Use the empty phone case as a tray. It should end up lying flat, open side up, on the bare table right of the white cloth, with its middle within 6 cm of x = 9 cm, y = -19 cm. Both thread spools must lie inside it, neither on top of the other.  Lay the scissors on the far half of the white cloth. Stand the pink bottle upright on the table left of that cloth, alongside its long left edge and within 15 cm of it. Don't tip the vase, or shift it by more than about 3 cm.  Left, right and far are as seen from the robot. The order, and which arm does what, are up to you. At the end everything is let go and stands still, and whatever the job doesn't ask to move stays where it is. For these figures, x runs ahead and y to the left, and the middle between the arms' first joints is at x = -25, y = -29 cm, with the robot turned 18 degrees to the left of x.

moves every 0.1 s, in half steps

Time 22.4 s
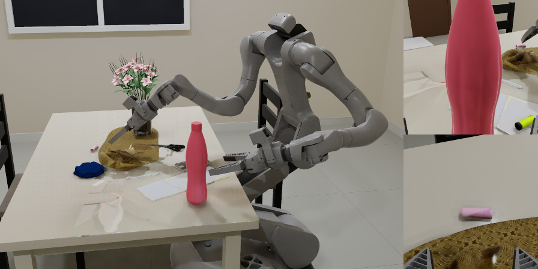C519 R402680747429568518524499597079e538641747 L515658622415535539541500591119e656622640

R440492525496512494500e437450469
R469496516496508499500e473472480
R489494494
R497496497
hold
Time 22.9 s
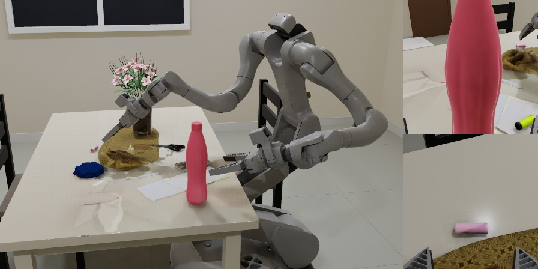C519 R396679750431569520528500596079e531636744 L515658622415535539541500591119e656622640

hold
R469508508
R441520515
R422536523500500500500
R416546525
R437546526502498501500
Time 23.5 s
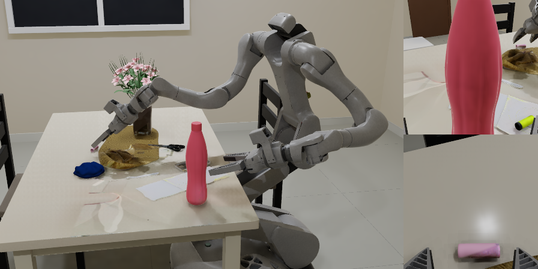C519 R382688752431570519527500596079e521633749 L515658622415535539541500591119e656622640

R460538524
R480528514
R489520507
R495510502500500500460
R497502503500500500460
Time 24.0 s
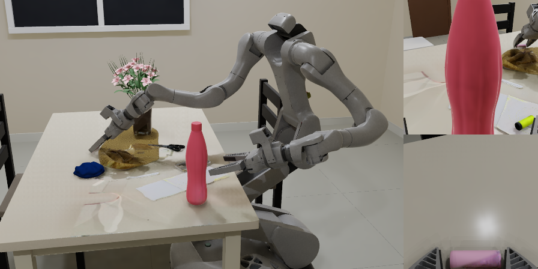C519 R378694754431570519526500596055e518632751 L515658622415535539541500591119e656622640

R497498503500500500460
R499500504500500500460
R499500502500500500460
R499500502500500500460
R501478503
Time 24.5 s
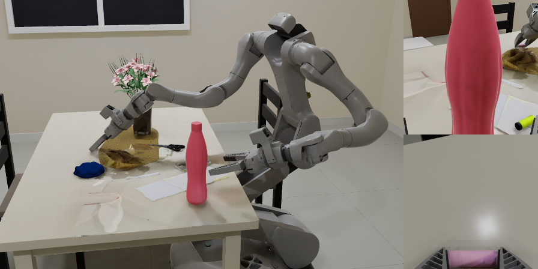C519 R378694754431570519526500597048e518632751 L515658622415535539541500591119e656622640

R504458501
R505444498
R507442492
R505464491
R503488492
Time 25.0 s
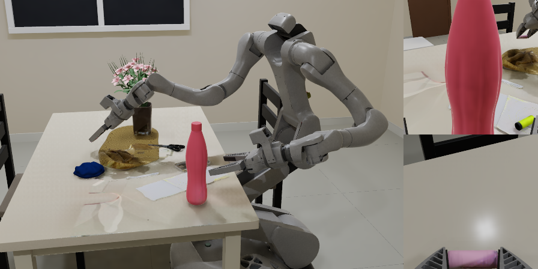C519 R378682755430569520527499596048e517630750 L515658622415535539541500591119e656622640

R502502494
R501502496
hold
hold
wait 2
R520484480501488504490
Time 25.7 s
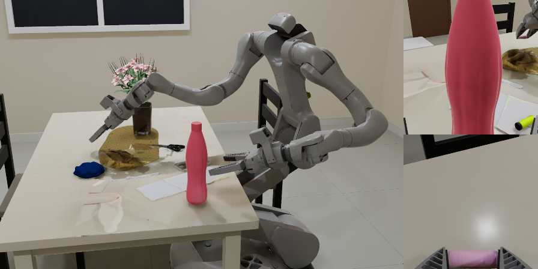C519 R379681753430569518525500597048e519632751 L515658622415535539541500591119e656622640

R541468464503476510490
R577478445503458514490
R601492439503448514490
R622506444503442510490
R628508446503440510490
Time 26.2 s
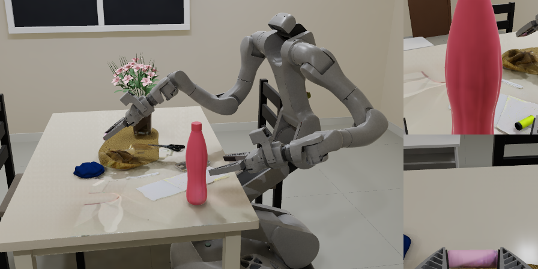C519 R399673736421560486484502599048e535648768 L515658622415535539541500591119e656622640

R630512452504440508490
R634516453505438504490
R635516457504438499490e534496676
R632512459504438499490e521472676
R626514469506440500490
